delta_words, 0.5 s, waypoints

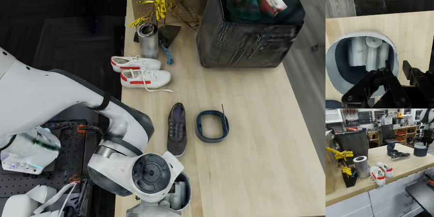R -42 729 74, -5 100 1, -100 -5 3, 30. Camera 845, -1 89 46, 100 1 0

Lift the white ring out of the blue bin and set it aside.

R right 0 tipaway 0 close 30
